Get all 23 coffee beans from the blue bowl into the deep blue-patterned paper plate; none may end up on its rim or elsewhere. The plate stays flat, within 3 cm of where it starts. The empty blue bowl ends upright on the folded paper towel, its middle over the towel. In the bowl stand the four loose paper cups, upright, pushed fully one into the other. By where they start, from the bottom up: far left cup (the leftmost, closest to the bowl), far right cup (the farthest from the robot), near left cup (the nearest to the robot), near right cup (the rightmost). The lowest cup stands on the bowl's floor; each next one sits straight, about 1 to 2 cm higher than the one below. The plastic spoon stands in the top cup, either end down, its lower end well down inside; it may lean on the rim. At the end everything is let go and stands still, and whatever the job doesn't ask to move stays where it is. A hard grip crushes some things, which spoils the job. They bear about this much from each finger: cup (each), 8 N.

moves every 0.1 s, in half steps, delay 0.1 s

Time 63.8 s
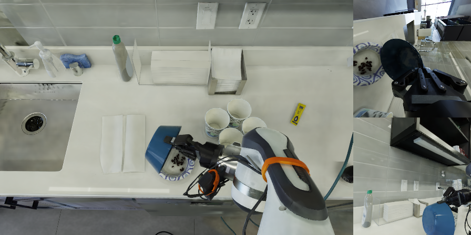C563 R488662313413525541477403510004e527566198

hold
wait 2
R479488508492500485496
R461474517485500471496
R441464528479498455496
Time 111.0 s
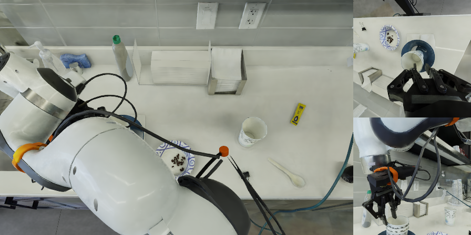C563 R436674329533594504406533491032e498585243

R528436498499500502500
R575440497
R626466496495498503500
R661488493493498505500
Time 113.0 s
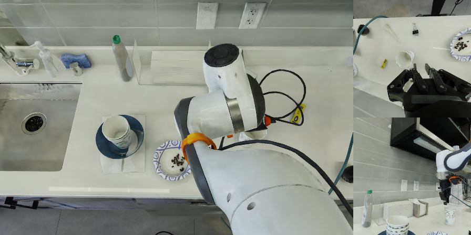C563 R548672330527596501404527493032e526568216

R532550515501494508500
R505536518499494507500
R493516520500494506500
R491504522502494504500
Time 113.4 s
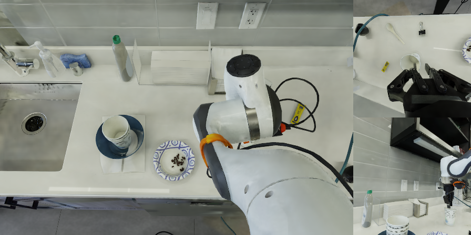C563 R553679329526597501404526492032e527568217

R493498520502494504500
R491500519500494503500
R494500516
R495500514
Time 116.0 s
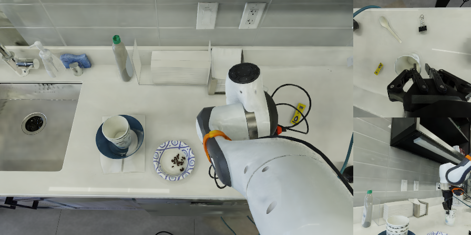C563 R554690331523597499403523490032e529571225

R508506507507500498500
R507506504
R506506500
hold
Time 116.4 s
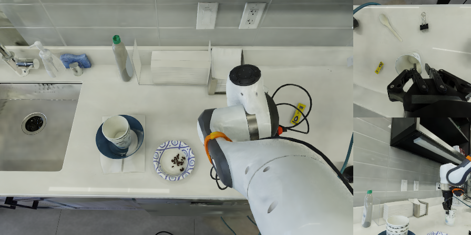C563 R556690332524597502403524489032e529571225

hold
R496498499
R497498500
hold
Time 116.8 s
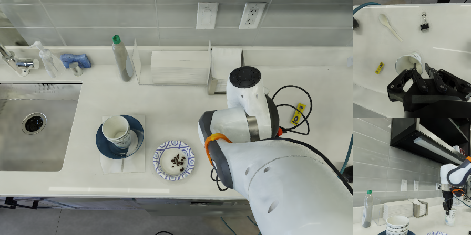C563 R555691332524597502403524490032e529571225

hold
hold
hold
R500496500500500494475
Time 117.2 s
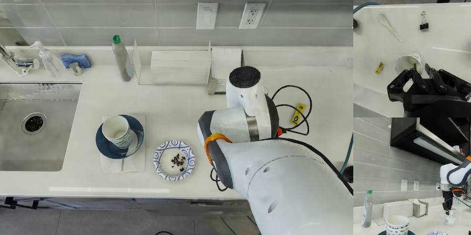C563 R556691332524597502403524490032e529571225

R501494498501500487475
R503494500500500479479
R503496497503500473488
R501496496501502469500
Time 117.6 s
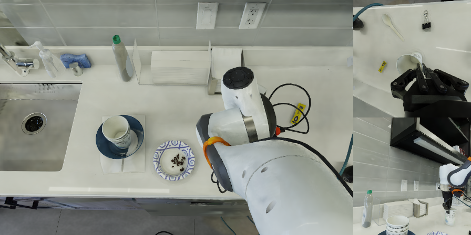C563 R557690333532595504406533490007e529571225

R501496493501502469500
R502494491499502467500
R505490491499502467500
R507486492500502470500
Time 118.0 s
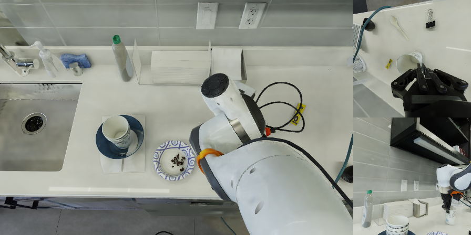C563 R557689333547588507412548491007e527571225

R505484494498504475500
R504474493497504479500
R502466494498504485500
R483442495496502502500
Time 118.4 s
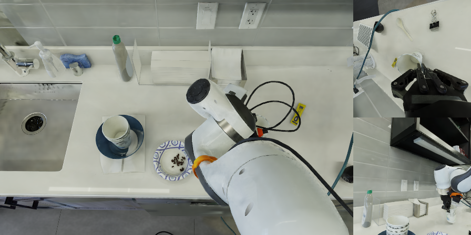C563 R557687332556583507418556492007e526570224

R464422495494502519500
R420410494493502523500
R383406493492500525500
R349414492491498516500
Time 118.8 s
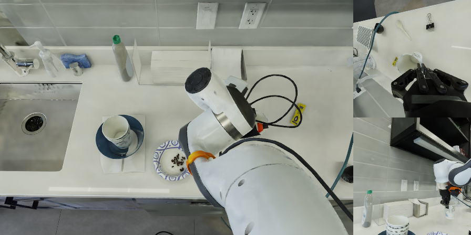C563 R550676333549587507413549495007e525569220

R328426492491496513500
R324434494491496511500
R325440495491498511500
R330440499492502509500
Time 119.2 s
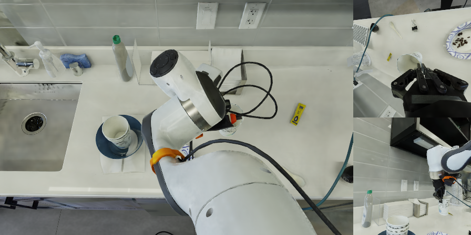C563 R524665333544589508411545491007e521568216

R330442502492504509500
R327444505492504509500
R325448508491504511500
R322450511491504511500
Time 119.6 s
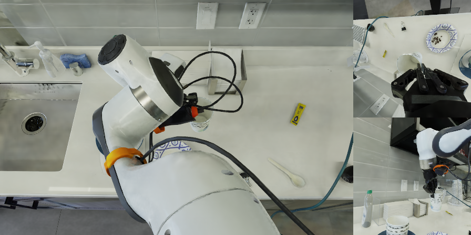C563 R499655332542590509410543492007e517569218

R321452513488504511500
R318460513488504511500
R314468512488504511500
R311482512488504511500
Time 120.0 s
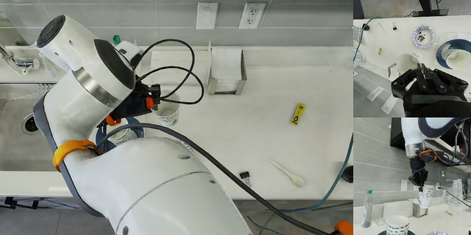C563 R474647333539592510409540492007e512572226

R308492512488504511500
R329504512488504508500
R352512514489502506500
R403514513489502504500
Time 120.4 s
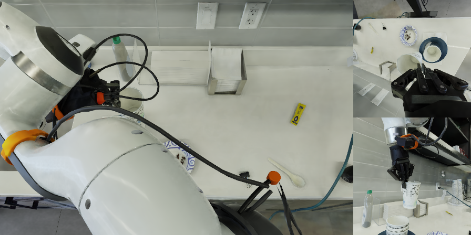C563 R448644333534594508407535492007e504579236

R446512513490502502500
R476508509492502501500
R490504505493502499500
R494502498493502499500
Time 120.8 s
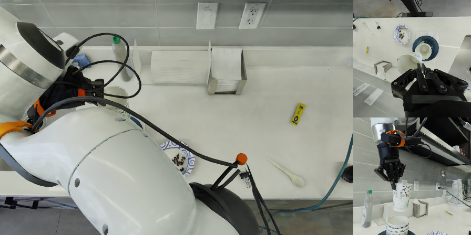C563 R442646336533594507406533492007e499584242

R494504495493500496500
R493506496494500498500
R491506498
R494504500
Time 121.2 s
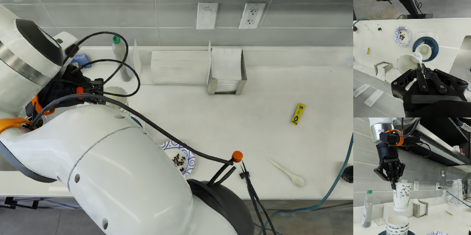C563 R442646335534594504406534492007e498585243

hold
R504498501
R506496500
R504498498
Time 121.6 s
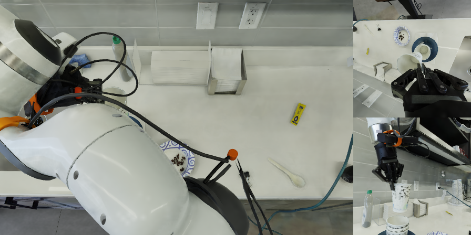C563 R441646335534594504406534492007e497586244

R503498497
R503498497
R503498497
R503498497
R503498497
R503498497
R486506482
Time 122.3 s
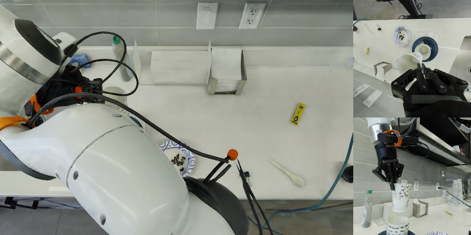C563 R441646335534594504406534491007e497586244

R469512465499500504500
R465534461
R466554462
R476572476
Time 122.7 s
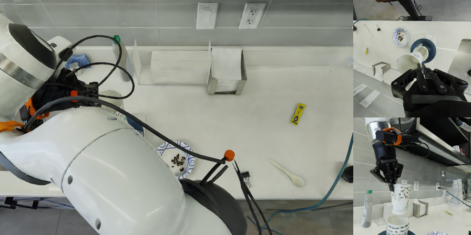C563 R438648331534594503407534489007e497586243

R485584487502504504500
R491590492502506504500
R495590496503506505500
R496578499503506505500
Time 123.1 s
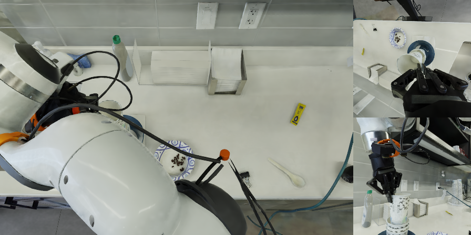C563 R436660330535594503407535488007e497585243

R494568500503506505500
R494558500503506505500
R492552501503506505500
R490540502503506505500
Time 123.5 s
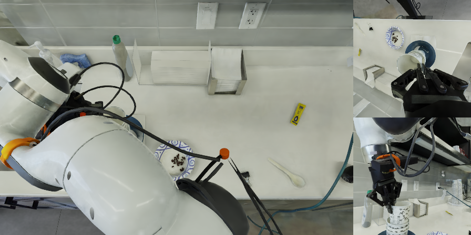C563 R437667329535594503407535487007e497585243

R489530504505506507500
R489520506505506507500
R490516505505506507500
R490512505503506505500
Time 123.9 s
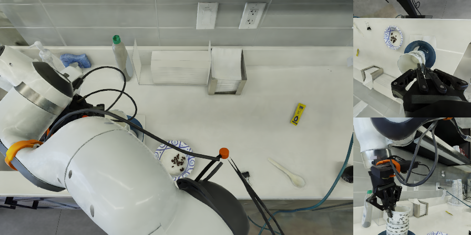C563 R437670329534594503407534487007e497585243

R490512502503506505500
R492510501502506504500
R493508499
R494504498
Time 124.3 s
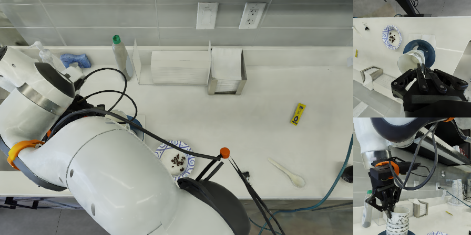C563 R437671330533594504406533490007e498585243

R494502498
R496502499
hold
hold
